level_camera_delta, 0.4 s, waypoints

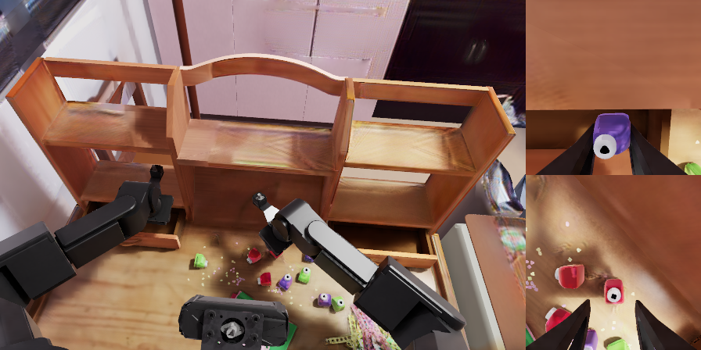R 51 797 428, -17 97 19, 75 0 66, 43. L -250 801 495, 3 96 27, 100 0 -8, 29. Camera 859, 2 78 62, 100 -2 0

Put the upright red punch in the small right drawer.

R499500499500500501501 L502521500499500500489
